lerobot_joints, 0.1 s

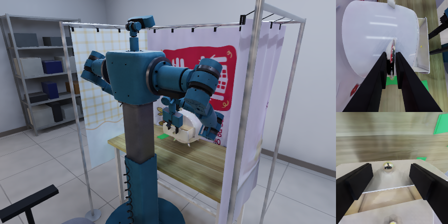R joints 141 -100 1 105 36 -101 106, 310 1 156, 27 16 -95, 0 99 17, 60. L joints 34 94 -49 -87 -58 100 25, 462 73 266, 0 -53 -85, -100 -1 1, 12. Camera -692 -782 750, 72 60 -34, 64 -77 0
{"right_j1.pos": 141.4, "right_j2.pos": -100.3, "right_j3.pos": 0.8, "right_j4.pos": 104.5, "right_j5.pos": 36.1, "right_j6.pos": -101.3, "right_j7.pos": 106.1, "right_grip.pos": 84, "left_j1.pos": 34.2, "left_j2.pos": 93.8, "left_j3.pos": -48.9, "left_j4.pos": -86.8, "left_j5.pos": -58.1, "left_j6.pos": 100.1, "left_j7.pos": 25.1, "left_grip.pos": 17}

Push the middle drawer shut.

{"right_j1.pos": 141.9, "right_j2.pos": -100.1, "right_j3.pos": -0.8, "right_j4.pos": 104.1, "right_j5.pos": 33.3, "right_j6.pos": -100.9, "right_j7.pos": 106.5, "right_grip.pos": 83, "left_j1.pos": 34.2, "left_j2.pos": 93.6, "left_j3.pos": -49.1, "left_j4.pos": -86.7, "left_j5.pos": -58.1, "left_j6.pos": 100.1, "left_j7.pos": 25.1, "left_grip.pos": 10}
